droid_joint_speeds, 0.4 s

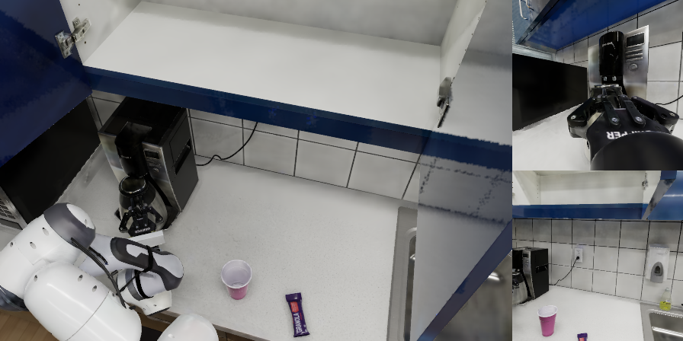R joints 78 50 -29 -140 -152 79 20, 498 360 190, 80 54 25, 56 -83 0, 23. Camera -174 -223 1270, 63 18 -76, 28 -96 0

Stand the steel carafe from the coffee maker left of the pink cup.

[0.19, -0.11, 0.07, -0.02, 0.46, 0.19, -0.19, 0.99]
